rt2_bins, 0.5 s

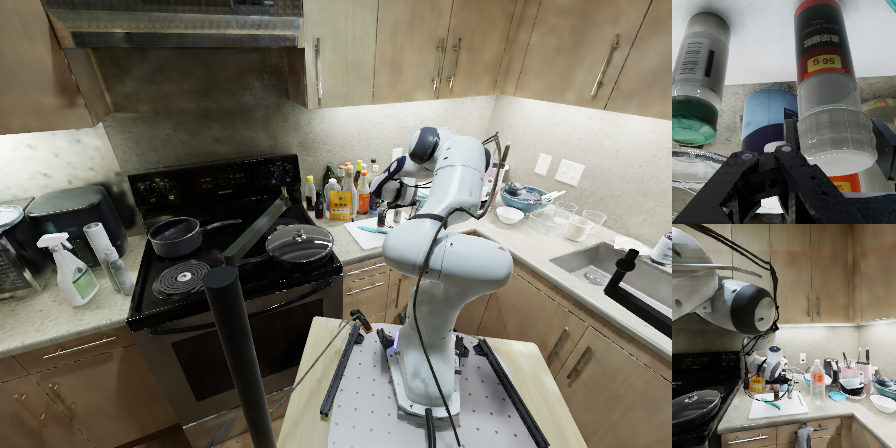R 804 102 136, 54 25 -81, -42 91 0, 49. Camera -523 156 811, 85 12 -52, 13 -99 0

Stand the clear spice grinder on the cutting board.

0 128 128 128 128 128 128 229
